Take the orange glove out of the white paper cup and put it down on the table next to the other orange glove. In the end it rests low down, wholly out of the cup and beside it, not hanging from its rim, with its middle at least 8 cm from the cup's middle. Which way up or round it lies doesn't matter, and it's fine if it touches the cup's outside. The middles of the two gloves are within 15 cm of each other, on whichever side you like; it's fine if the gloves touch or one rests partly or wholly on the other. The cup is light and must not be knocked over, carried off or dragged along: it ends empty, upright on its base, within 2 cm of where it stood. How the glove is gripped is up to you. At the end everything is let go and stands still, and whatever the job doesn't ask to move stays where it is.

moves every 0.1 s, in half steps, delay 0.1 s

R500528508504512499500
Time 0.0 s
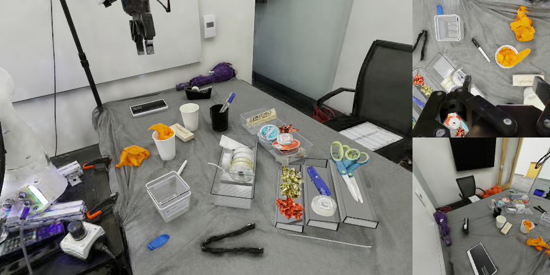C534 R449552436503597477446521581088e352470380

R498556516507522499500
R500582525511532497500
R500598528513538496500
R500584525511534497500
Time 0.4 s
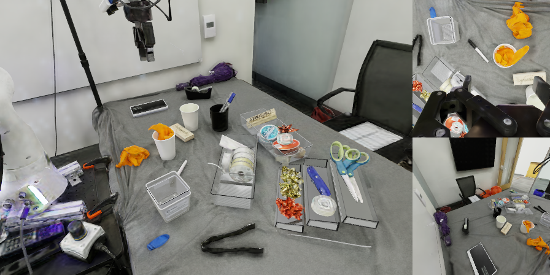C534 R449561439501598480456519588088e354470381

R500584525511536497500
R500582525513538496500
R501572521513534496500
R503578520513536496500
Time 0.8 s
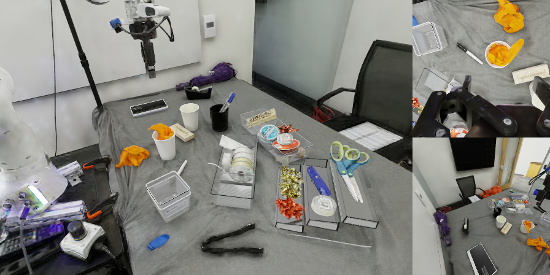C534 R449573442500599484471515595088e358470384

R503584520514538497500
R501574518511534497500
R501580518511536497500
R501584518513538496500
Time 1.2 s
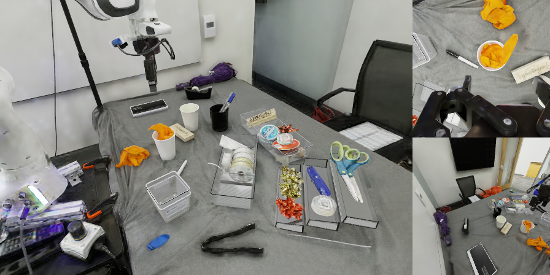C534 R448585444499599489487511599088e362470386

R503574517513534496500
R501572513511534497500
R503566511511532497500
R504558510511528497500
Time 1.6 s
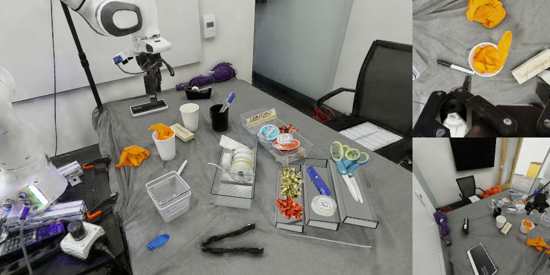C534 R448596446499600494503506600088e366470388

R503550509510524499500
R503536506507518499500
R503528506507516499500
R503524506506516497500
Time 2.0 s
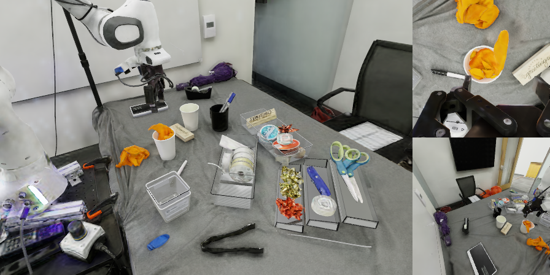C534 R448603447499600497512503599088e370471390

R503522506506514497500
R503522503504514499500
R503522503504512499500
R503522503504512499500
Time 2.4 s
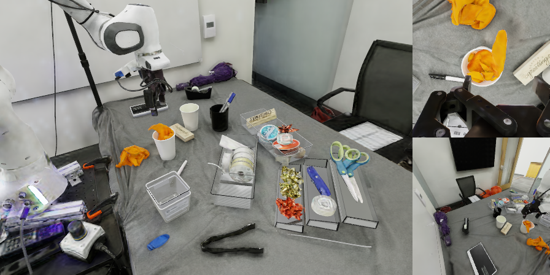C534 R448606447499600498517502599088e372471391

R503520503504512499500
R503514503504508499500
R503508503504506499500
R504504501504506499500
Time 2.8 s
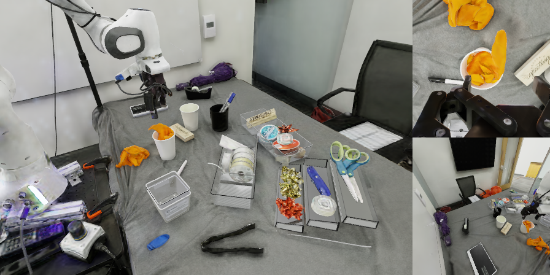C534 R448608447500600499519501598088e373471392

R503502503504506499500
R503500503504504499500
hold
hold
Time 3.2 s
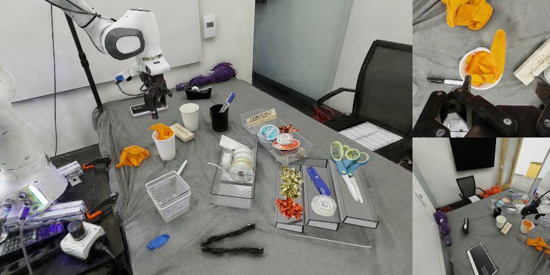C534 R448608447500600500520500598088e373471392

hold
hold
hold
hold
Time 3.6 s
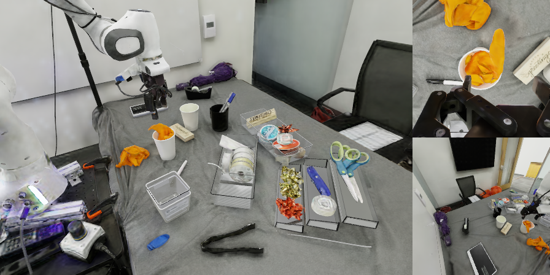C534 R449608447500600501521499598088e374472392

R490526501
R479554504
R475572502
R476580504
R486568503
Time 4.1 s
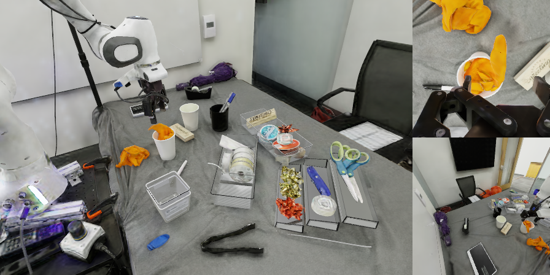C534 R445616448500600502521498598088e377472393

R494554503
R503534503
R504522501
R507512502
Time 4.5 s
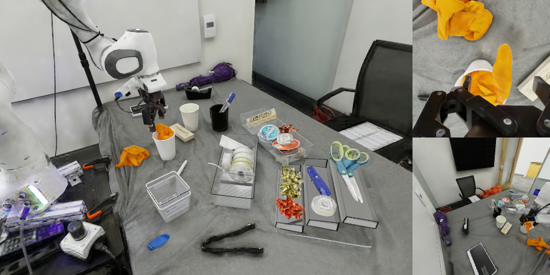C534 R444622448499600502522498598088e381474396

R507506502
R507504502496500499460
R506504500496500499460
R506504500496500499460
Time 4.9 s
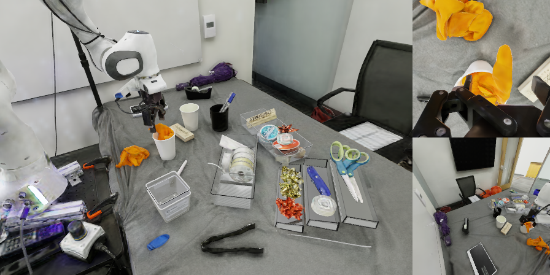C534 R444623448500600501522499598075e382474396

R507504502497500500460
R506502503499500501460
R506502503500500500460
R503500500499500501460
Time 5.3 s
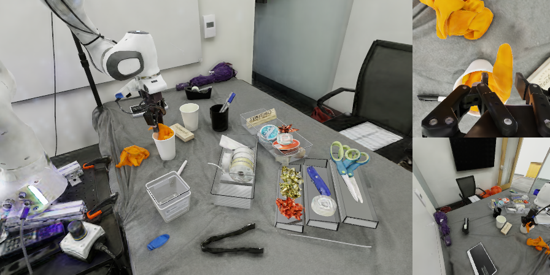C534 R444623448500600501522499598040e383474396

R500500500499498501466
R497498500500500500476
R496498499499500501486
R496498499499500501485
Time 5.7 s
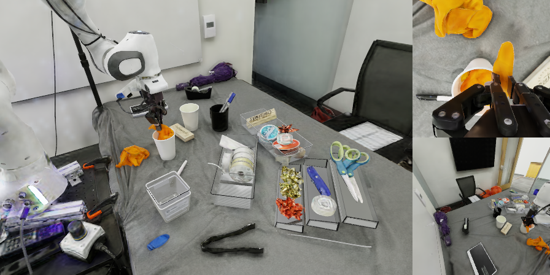C534 R445623448500600501522499598015e383474397

R497498497499500501485
R497498497
hold
hold
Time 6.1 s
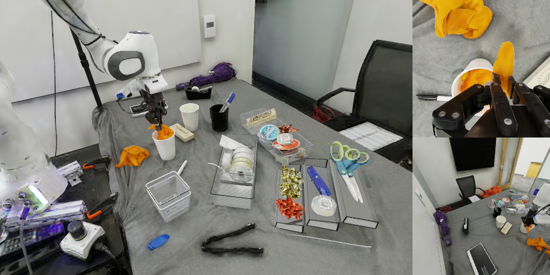C534 R445623448500600500522500598015e383474397

hold
R497484494
R496470490
R496442487
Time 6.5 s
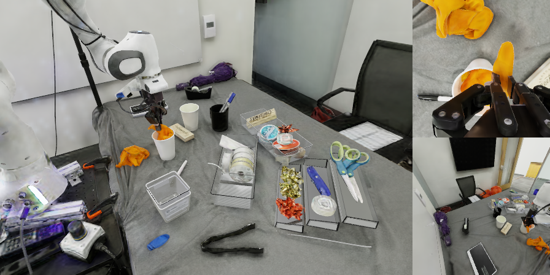C534 R444623448499600499522501598015e382474396

R496414484
R496380487
R496356490
R493348493506498497490
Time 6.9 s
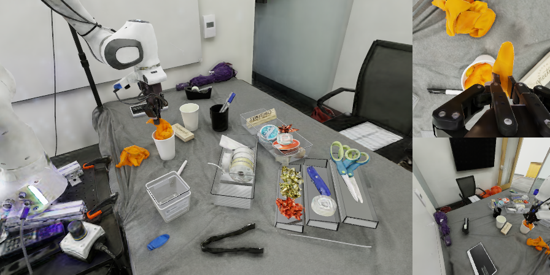C534 R445610446499600498523502597015e373472392

R490350496506496497490
R489394497506496497490
R490440498506496500490
R492478500506496500490
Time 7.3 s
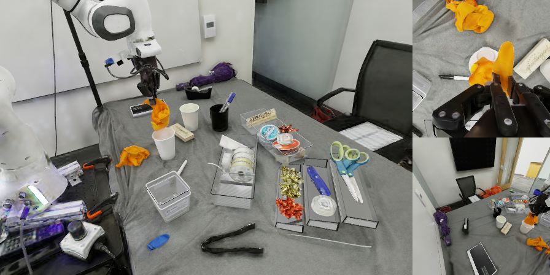C534 R445592445501600498523501597015e360470386

R493498501506496503490
R493502501506498503490
R491504503506498503490
R493502501
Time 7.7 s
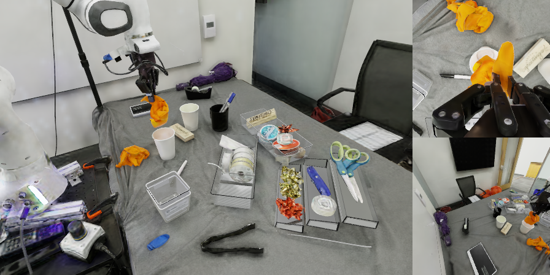C534 R444591445500600500522500597015e358470385

R497502500
hold
hold
hold
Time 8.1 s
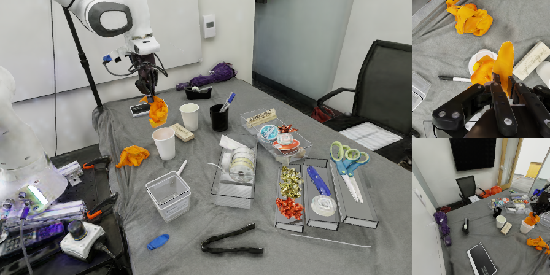C534 R444592446499600500522500598015e358470385

hold
R491498514500484497490
R481500529500468497490
R471504545500456497490
R465508553500450497490
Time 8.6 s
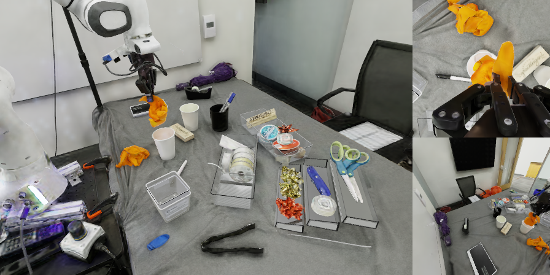C534 R442592448499600500510500600015e358470385

R467514555500448497490
R470522555500446500490
R475536549500446500490
R482548545500446500490
